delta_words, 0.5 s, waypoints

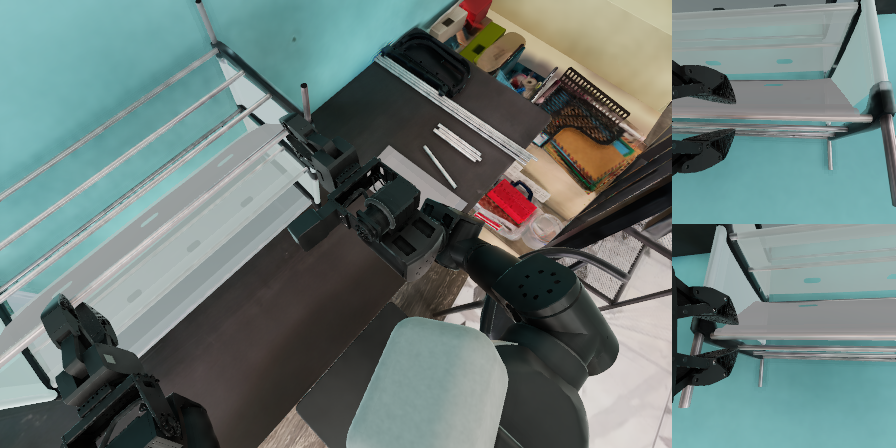R -87 517 369, -64 26 72, -18 -97 19, 32. L -391 514 61, -68 26 68, -18 -97 18, 32. Camera 996, 0 94 34, 100 0 0

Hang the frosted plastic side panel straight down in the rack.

R right 0 tipaway 0 open 15 L right 0 tipaway 0 open 14
